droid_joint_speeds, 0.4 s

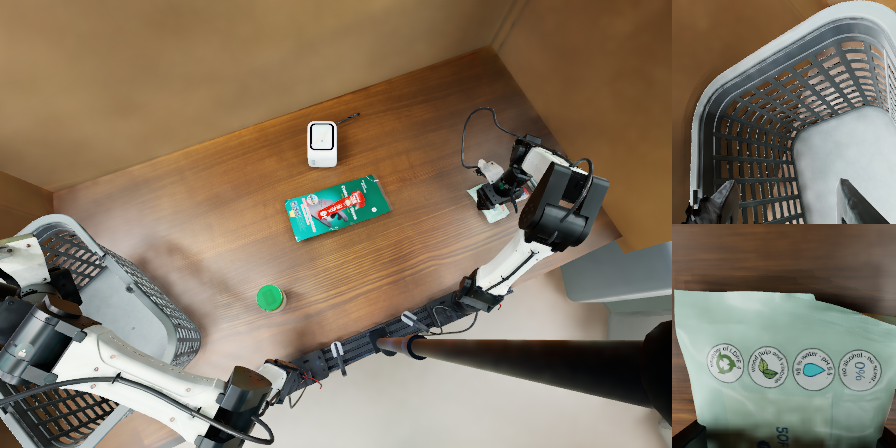R joints -44 110 66 -49 0 -44, 228 -473 15, -4 2 -100, 1 -100 -2, 65. L joints 43 90 107 -55 -1 42, 312 547 380, 57 54 -61, 21 -82 -53, 45. Camera 52 100 936, 30 -12 -95, -37 -93 0

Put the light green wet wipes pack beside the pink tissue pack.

[0.00, 0.00, -0.01, 0.01, 0.00, 0.00, 0.75, 0.00, 0.00, 0.00, 0.00, 0.00, 0.00, 0.55]
